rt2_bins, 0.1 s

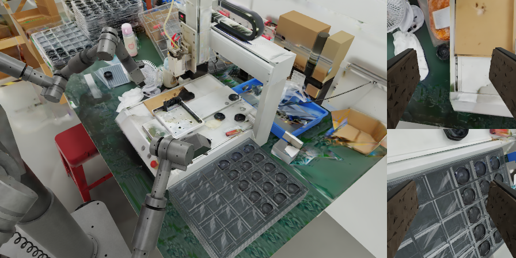R 512 -280 264, 57 20 -80, 81 -32 50, 54. L 530 177 307, 33 23 -91, -1 -97 -25, 53. Camera 176 -721 1007, 40 55 -74, 81 -59 0

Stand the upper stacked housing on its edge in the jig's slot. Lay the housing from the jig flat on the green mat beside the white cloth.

0 130 131 128 125 129 132 97 130 124 128 128 129 129 106
